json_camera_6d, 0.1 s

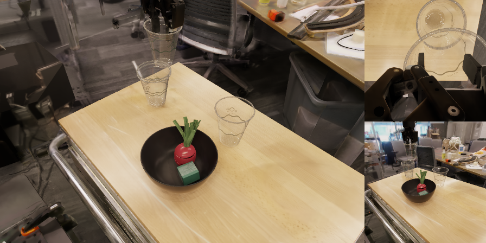R -48 -221 695, -2 72 69, -67 -53 52, 54. Camera 542, 0 -72 -70
{"arm": {"position": [-0.048, -0.221, 0.695], "rotation": [-0.743, 0.453, -0.493, -0.669, -0.527, 0.524], "gripper": 0.054}}

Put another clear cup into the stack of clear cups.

{"arm": {"position": [-0.075, -0.213, 0.684], "rotation": [-0.745, 0.459, -0.485, -0.668, -0.520, 0.533], "gripper": 0.054}}
